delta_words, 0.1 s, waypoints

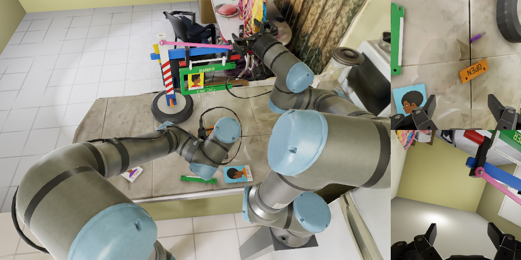R 161 475 761, -42 5 90, -85 32 -42, 87. L 87 817 485, 1 91 41, -5 -40 91, 88. Camera 945, -2 83 56, 100 3 0

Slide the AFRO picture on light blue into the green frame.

R right 0 tipaway 0 open 1 L right 43 down 44 near 59 tipnear 17 ccw 1
